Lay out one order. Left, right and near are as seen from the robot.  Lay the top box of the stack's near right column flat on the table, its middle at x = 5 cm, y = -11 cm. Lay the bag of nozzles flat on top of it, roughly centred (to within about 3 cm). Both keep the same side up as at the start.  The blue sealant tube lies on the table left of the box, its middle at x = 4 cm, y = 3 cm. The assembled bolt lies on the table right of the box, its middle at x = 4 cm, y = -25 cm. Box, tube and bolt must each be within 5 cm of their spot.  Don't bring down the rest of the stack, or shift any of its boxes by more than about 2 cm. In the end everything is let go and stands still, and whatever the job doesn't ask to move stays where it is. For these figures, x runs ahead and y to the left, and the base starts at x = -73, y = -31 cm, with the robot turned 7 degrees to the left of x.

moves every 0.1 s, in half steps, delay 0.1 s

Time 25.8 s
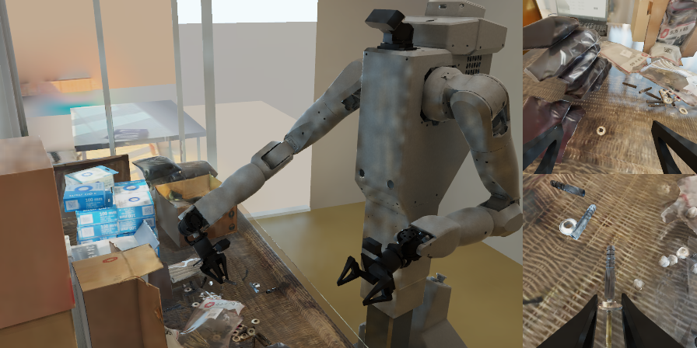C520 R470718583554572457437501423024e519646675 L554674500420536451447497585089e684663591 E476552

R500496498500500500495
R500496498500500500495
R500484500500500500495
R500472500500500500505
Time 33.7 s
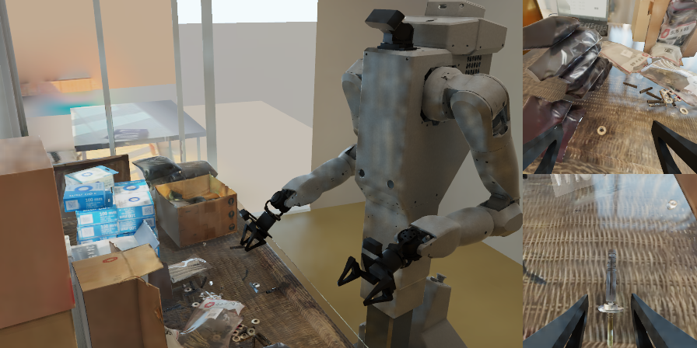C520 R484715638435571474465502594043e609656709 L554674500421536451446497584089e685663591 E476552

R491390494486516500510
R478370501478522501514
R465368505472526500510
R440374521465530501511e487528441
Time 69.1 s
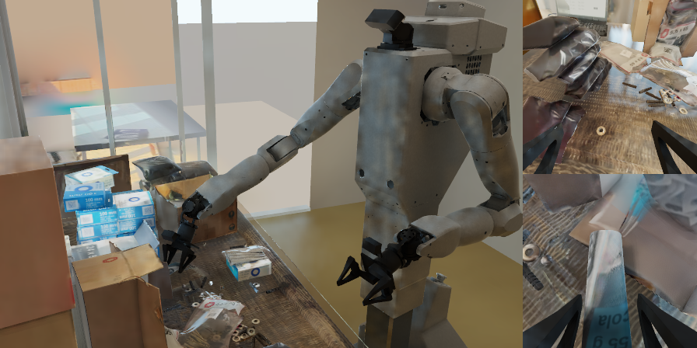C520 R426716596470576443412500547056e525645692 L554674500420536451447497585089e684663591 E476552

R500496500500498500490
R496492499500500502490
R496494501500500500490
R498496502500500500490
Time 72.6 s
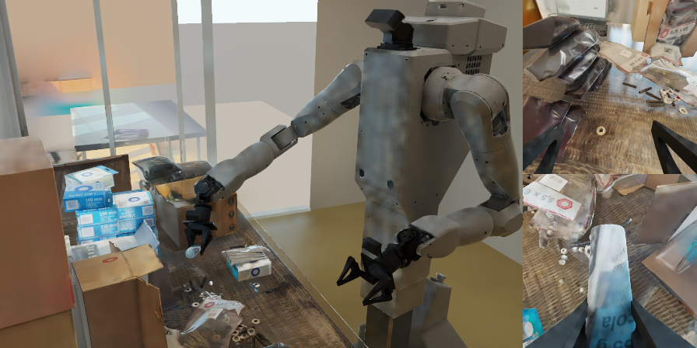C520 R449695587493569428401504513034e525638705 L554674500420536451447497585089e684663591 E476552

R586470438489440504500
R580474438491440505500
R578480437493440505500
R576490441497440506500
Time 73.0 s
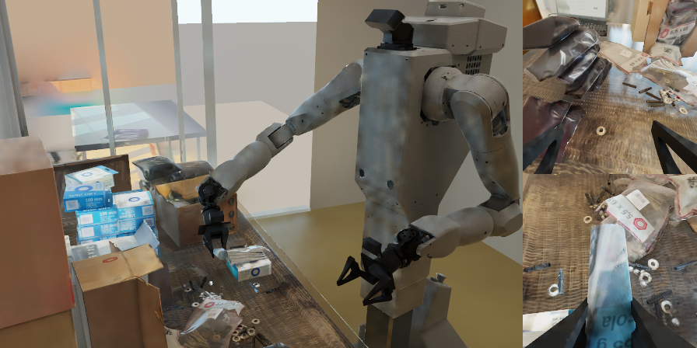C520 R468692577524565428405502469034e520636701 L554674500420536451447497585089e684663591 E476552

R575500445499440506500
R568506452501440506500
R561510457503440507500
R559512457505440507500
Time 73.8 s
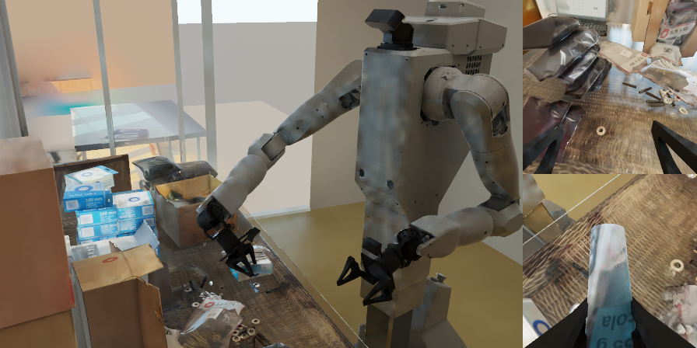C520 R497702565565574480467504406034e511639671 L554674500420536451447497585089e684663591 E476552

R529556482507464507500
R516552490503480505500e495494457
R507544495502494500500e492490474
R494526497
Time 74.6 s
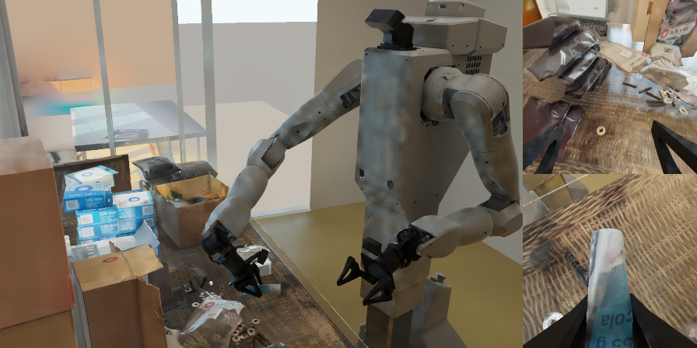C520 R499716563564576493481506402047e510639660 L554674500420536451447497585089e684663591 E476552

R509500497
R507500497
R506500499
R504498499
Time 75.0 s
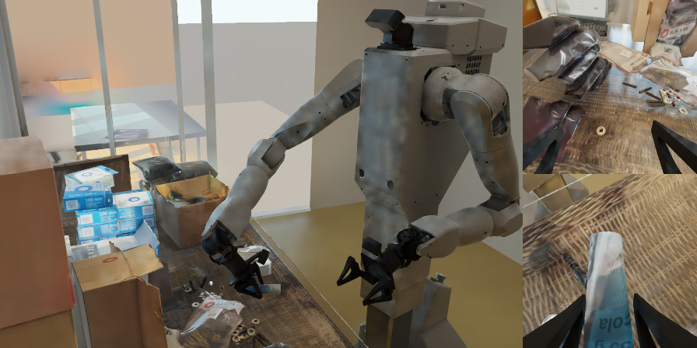C520 R500716563564576493482506402048e510639660 L554674500420536451447497585089e684663591 E476552

hold
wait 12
R500484500
R500472500
R498436500498502500500
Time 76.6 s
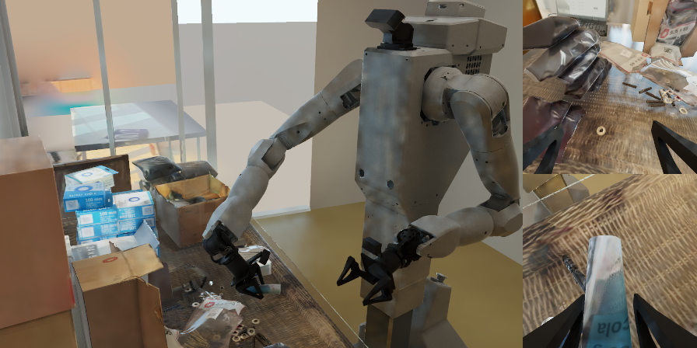C520 R502715562564576493483506402048e509639661 L554674500420536451447497585089e684663591 E476552

R493410505500506500500
R474384508497522504515e463444567
R464374509495536505515e463438583
R459378514493542505521
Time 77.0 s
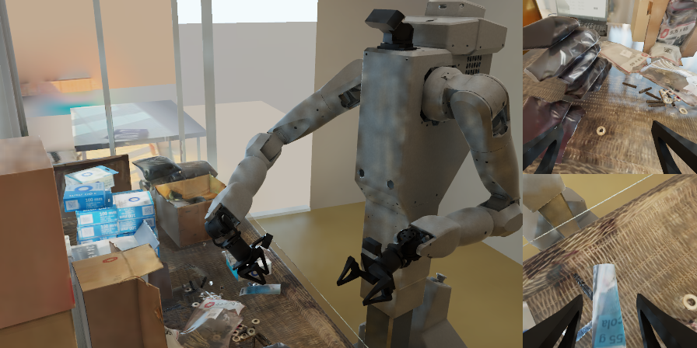C520 R502698561564576487474505404058e506634667 L554674500420536451447497585089e684663591 E476552

R461392516495540505514
R479432515498528502512
R494462513500516500506
R501484506500508500500
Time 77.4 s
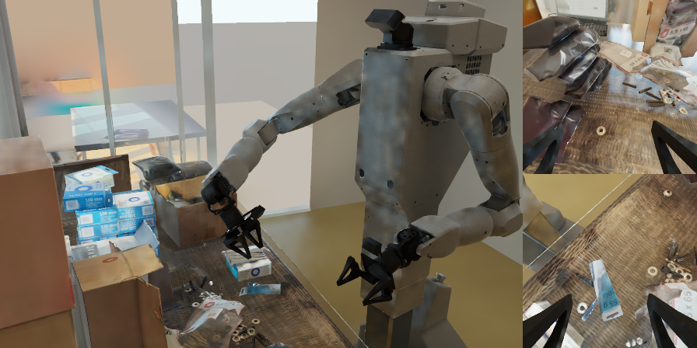C520 R495680563556577469451500413077e503627680 L554674500420536451447497585089e684663591 E476552

R501490504
R498494502
R495494503
R495494503
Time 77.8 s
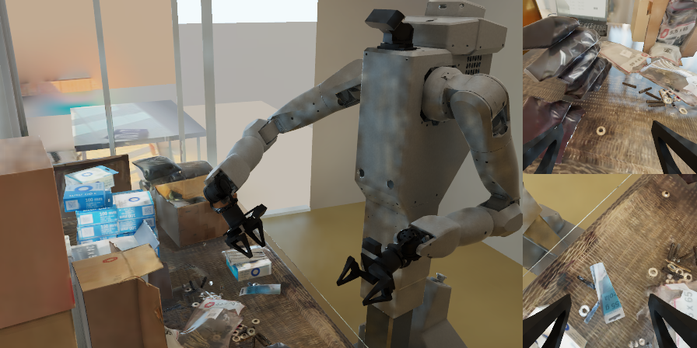C520 R496679563556577468450500413079e503627682 L554674500420536451447497585089e684663591 E476552

R495494503
R496496501
R498496502
R500494500
R500496500
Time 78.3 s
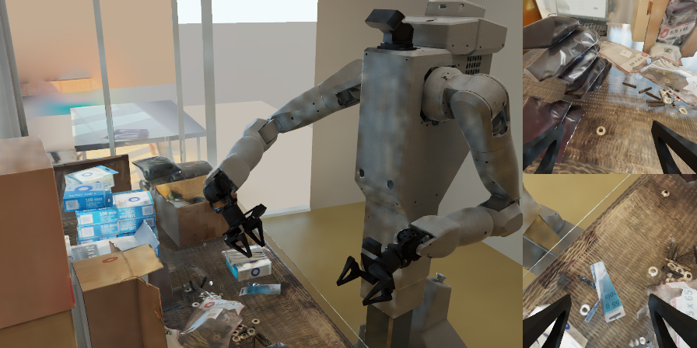C520 R496679563555577468450500414079e503627682 L554674500420536451447497585089e684663591 E476552

R500496500
R500496500
R500496500
hold
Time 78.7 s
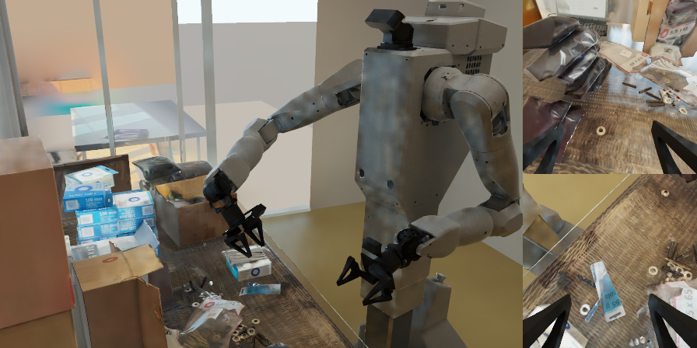C520 R496679563555577468450500414079e503627682 L554674500420536451447497585089e684663591 E476552

hold
R500496500
hold
R500496500
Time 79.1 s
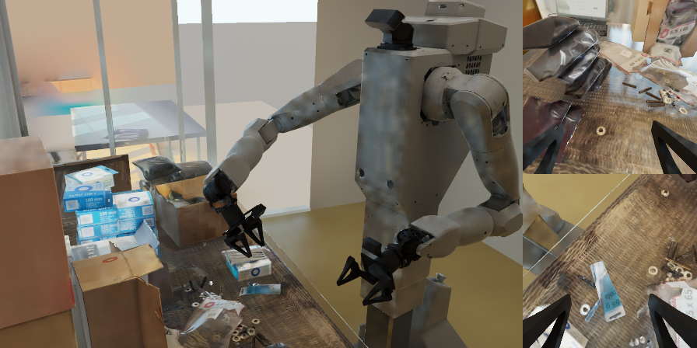C520 R496679563555577468450500414079e503627682 L554674500420536451447497585089e684663591 E476552

hold
R500496500
hold
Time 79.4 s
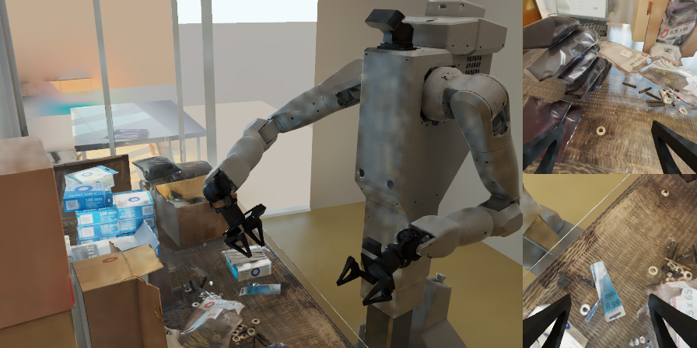C520 R496679563555577468450500414079e503627682 L554674500420536451447497585089e684663591 E476552

R500496500
hold
R500496500
R500496500
hold
R500496500
done
